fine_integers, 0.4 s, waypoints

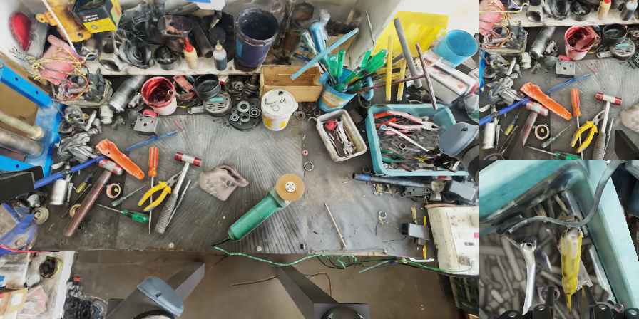R 527 -636 49, 5 13 -99, -93 38 0, 30. L 376 362 428, 49 -1 -87, 0 -100 1, 88. Camera 294 -10 795, 28 1 -96, 2 -100 -1
52728,-63574,4884,-16820,25083,1240,2963,37638,36185,42830,30263,-13,7880,8759

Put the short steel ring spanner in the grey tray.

57275,-57230,6506,-17697,24510,1263,2977,37638,36186,42830,30263,-12,7880,8760
